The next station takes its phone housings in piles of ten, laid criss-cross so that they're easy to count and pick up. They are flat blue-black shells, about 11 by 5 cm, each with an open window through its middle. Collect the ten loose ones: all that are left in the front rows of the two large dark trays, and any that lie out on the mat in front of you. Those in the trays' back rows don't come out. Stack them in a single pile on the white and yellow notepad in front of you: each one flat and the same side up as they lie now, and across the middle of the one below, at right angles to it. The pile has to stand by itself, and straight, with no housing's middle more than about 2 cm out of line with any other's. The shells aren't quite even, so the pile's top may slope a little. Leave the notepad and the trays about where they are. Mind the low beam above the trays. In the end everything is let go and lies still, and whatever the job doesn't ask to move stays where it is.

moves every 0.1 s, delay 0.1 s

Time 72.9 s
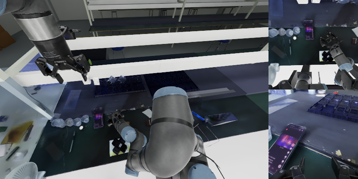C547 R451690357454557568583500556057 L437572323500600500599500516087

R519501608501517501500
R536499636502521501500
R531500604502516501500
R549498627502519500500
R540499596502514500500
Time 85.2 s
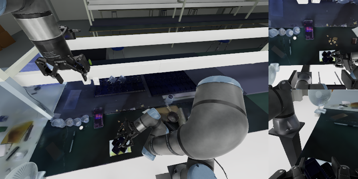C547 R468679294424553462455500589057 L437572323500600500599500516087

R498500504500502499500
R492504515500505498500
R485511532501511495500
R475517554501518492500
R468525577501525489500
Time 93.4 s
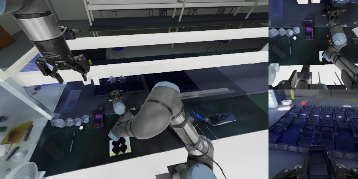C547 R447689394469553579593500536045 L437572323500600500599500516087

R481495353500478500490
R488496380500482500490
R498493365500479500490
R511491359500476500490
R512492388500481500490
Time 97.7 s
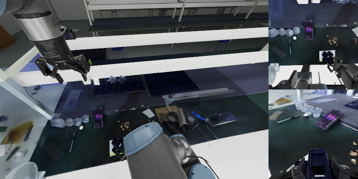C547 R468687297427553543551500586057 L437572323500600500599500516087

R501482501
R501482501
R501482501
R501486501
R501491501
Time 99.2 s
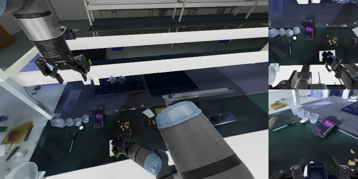C547 R460682303431553549558500581057 L437572323500600500599500516087

R438516587500523500500
R437516606500525500500
R441515626500527500500
R457512602500521500500
R465511615500521499500
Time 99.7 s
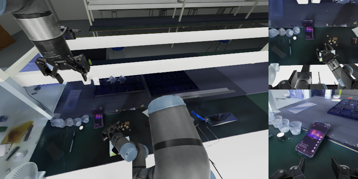C547 R441686332445553565576500564057 L437572323500600500599500516087

R475509628500522499500
R483508604500517499500
R490507621500520500500
R500506634500521500500
R503505608500517500500
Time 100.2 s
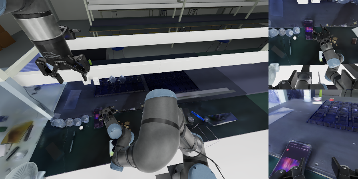C547 R435688366460553575588500548057 L437572323500600500599500516087

R513504621500518500500
R523503626500518500500
R521503600500515500500
R528502605500515500500
R534502602500515499500
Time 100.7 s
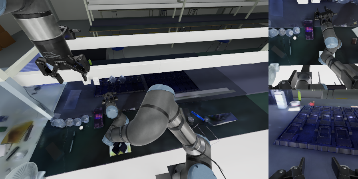C547 R439688401474553581595500531057 L437572323500600500599500516087

R538501599500514499500
R537501589500513499500
R531502568500510500500
R521502545499507500500
R513503526499504500500
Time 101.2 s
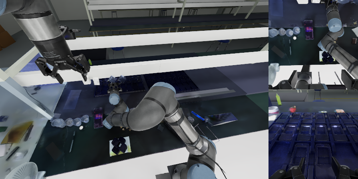C547 R448687427485553584598500518057 L437572323500600500599500516087

R507504513
R504504506
R502504503
R501504501
R500504500
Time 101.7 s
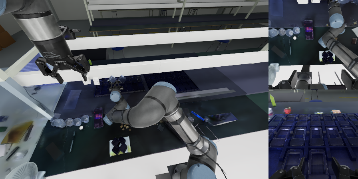C547 R450687430486553583599500516057 L437572323500600500599500516087

R500503500
hold
hold
hold
hold
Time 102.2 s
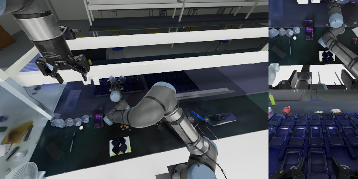C547 R450688430486554583599500516057 L437572323500600500599500516087

hold
R499503503
R499507506
R498511509
R498513511
R499511510
R499512508
R500512506
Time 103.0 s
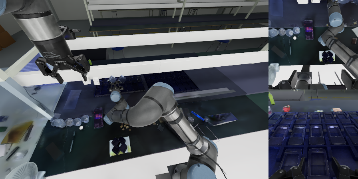C547 R449692433486553583599500516057 L437572323500600500599500516087

R500510504
R500510503
R500509502
R500507501
R500506501
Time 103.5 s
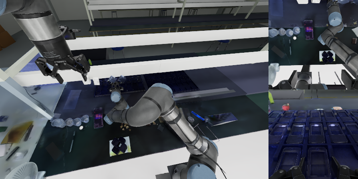C547 R449695434486553583599500516057 L437572323500600500599500516087

R500504501500500500462
R500503501500500500462
R500502500500500500462
R500501500
R500498500500500500473
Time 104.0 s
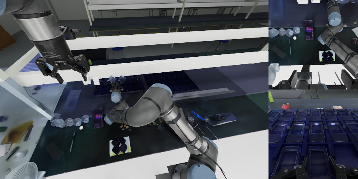C547 R449696434486553583599500516045 L437572323500600500599500516087

R501495500500500500474
R501490500500500500474
R501484500
R500480500
R500478500
R500482500
R500487500
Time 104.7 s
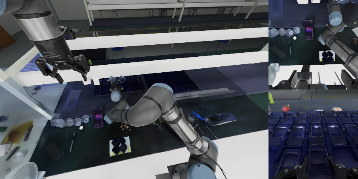C547 R449692434486553583599500516045 L437572323500600500599500516087

R500491500
R500494500
R500496499
R500498499
hold
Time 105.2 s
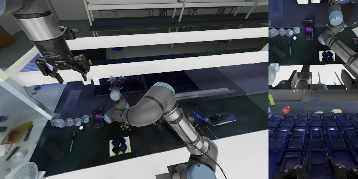C547 R449689434486553583599500516045 L437572323500600500599500516087

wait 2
R498501496500498499490
R494502485499494499490
R487502468497487498490
R479502445495479498490
R473501420494470498490
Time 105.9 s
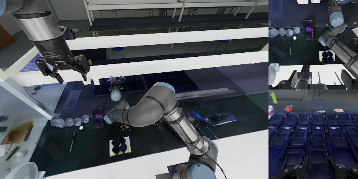C547 R448690429481555582597499523045 L437572323500600500599500516087

R471500395493462497490
R473497370493454497490
R481496393495463498490
R487493377496459499490
R496490361497455499490
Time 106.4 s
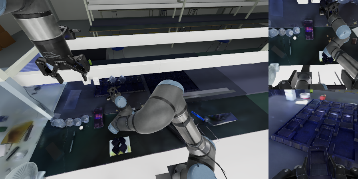C547 R440689397454561565581499558045 L437572323500600500599500516087

R499491387497464500490
R508487368498458501490
R519483354499454502490
R518485381500463502490
R530481367501459504490
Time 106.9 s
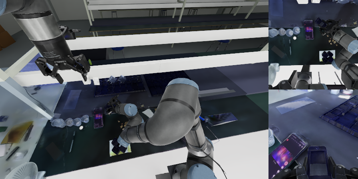C547 R441686362433562540553501585045 L437572323500600500599500516087

R541478360501458505490
R535482389501466504490
R544479383501465505490
R550478386502465506490
R554477388502466507490
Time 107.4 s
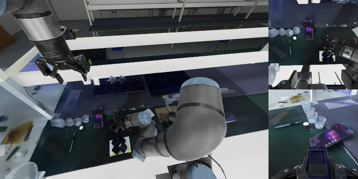C547 R452681324420559511515502599045 L437572323500600500599500516087

R553479400502469507490
R543483423501476506490
R529489450501484504490
R517493471501491503490
R509497485500495502490
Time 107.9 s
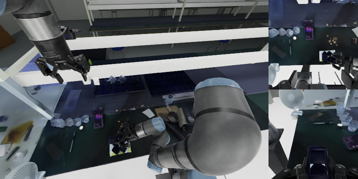C547 R467675297417554488486500599045 L437572323500600500599500516087

R504498493
R502499497
hold
hold
hold
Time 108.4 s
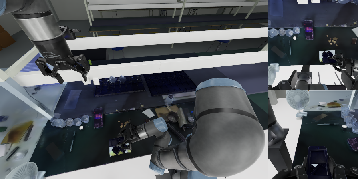C547 R468674295416553486483500599045 L437572323500600500599500516087

hold
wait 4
R499503499501492500490
R500507498501484500490
R500510497500476500490
R501512497500471500490
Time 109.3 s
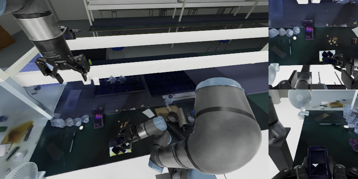C547 R468676295418553479476500597045 L437572323500600500599500516087

R502512497500468500490
R502512497499467500490
R502512497499466500490
R502512498499466501490
R503512498499466501490
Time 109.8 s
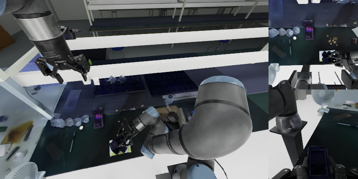C547 R468680294430554453444500583045 L437572323500600500599500516087

R503511498499466501490
R503511498499466501490
R503510497499466501490
R503510498499474501490
R502511498499482501490
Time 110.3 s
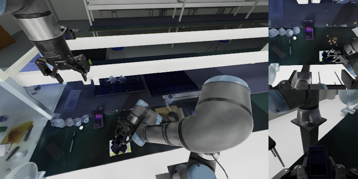C547 R468684293451554432419500558045 L437572323500600500599500516087

R502512498499490501490
R501511499499495500490
R501509499500498500514
R500507500500499500512
R500505500500500500512
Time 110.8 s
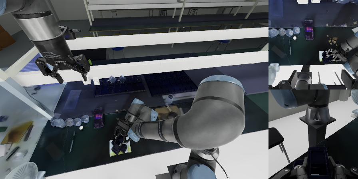C547 R469687293457553427414500551045 L437572323500600500599500516087

R500503500500500500512
R500500500500500500511
R500498500
R500492499
R500488499
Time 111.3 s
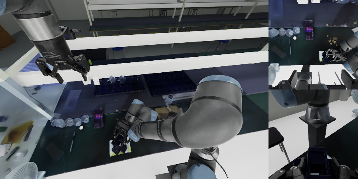C547 R469688293457553427414500551057 L437572323500600500599500516087

R499483500500508500500
R499481501500516500500
R498480501500524500500
R498479501500529501500
R499478501500532501500
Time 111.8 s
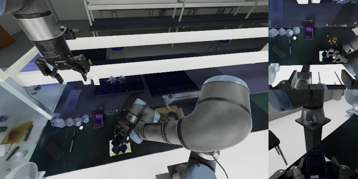C547 R468683294447554434422501563057 L437572323500600500599500516087

R499477501500534501500
R499477501500534501500
R499477502499535501500
R499477502499535501500
R500477502499535501500
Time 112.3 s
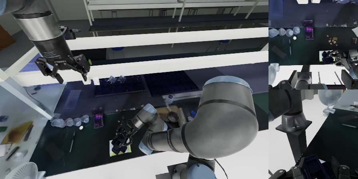C547 R468678294428554457449500586057 L437572323500600500599500516087

R500477502499535501500
R500476503500535502500
R500481502500526502500
R500486502500518502500
R501491501499510501500
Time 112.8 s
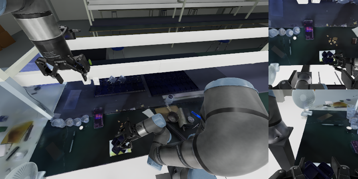C547 R467672295417554483480500598057 L437572323500600500599500516087

R501495500499505501500
R501497500
R501498499
hold
R497500504500501500500
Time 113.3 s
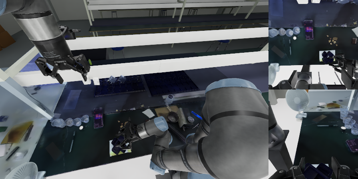C547 R468671295416553486484500599057 L437572323500600500599500516087

R487504517500505498500
R473508538499511496500
R457515563499519494500
R444520590498528492500
R434525615497536491500
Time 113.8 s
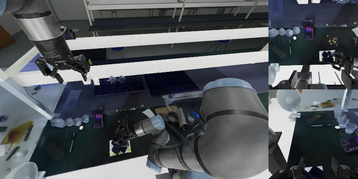C547 R460672305417555495495501600057 L437572323500600500599500516087

R447521596498530493500
R445523611498534493500
R446525626498539494500
R458520603499532495500
R458522621499538495500
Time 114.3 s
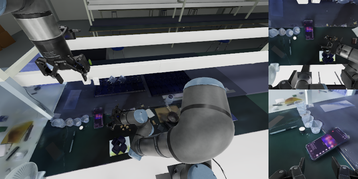C547 R444678335423561521528503596057 L437572323500600500599500516087

R462523634500543496500
R471519609500535497500
R475519621501539498500
R482518628503542499500
R488515602502534499500
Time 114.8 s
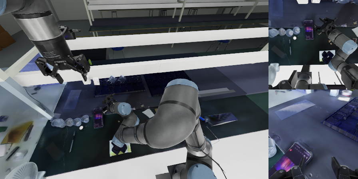C547 R432684374442563551566501575057 L437572323500600500599500516087

R494514609504537500500
R500512609505538501500
R506510611507540502500
R510509607508540503500
R514507594508536503500
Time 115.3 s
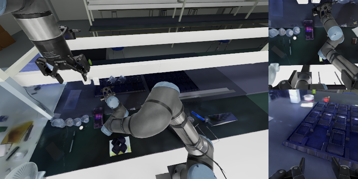C547 R430687407466559573591500542057 L437572323500600500599500516087

R515505577507530503500
R513504555506522502500
R510504536504514501500
R506504521502508500500
R504504511501504499500
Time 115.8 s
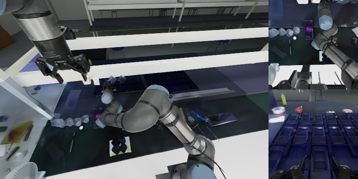C547 R433687425484553583598501518057 L437572323500600500599500516087

R503504506
R502504504
R502504503
R501504502
R501503501
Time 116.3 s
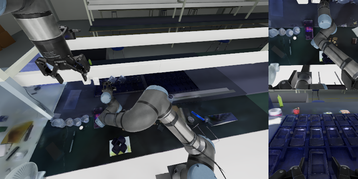C547 R434688427487553584599500516057 L437572323500600500599500516087

R500502500
hold
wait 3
R499503503
R499507506
R499511510
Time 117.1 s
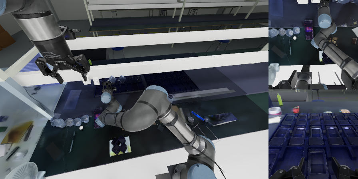C547 R434689427487553584599499516057 L437572323500600500599500516087

R499514512500499501500
R499511510
R499512508
R499512506
R500510504
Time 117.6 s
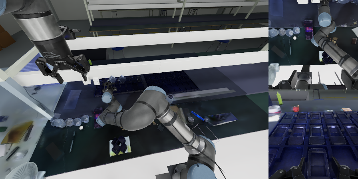C547 R433692430486553583599500517057 L437572323500600500599500516087

R500509503
R500508502
R500507501
R500505501
R500504501500500500462
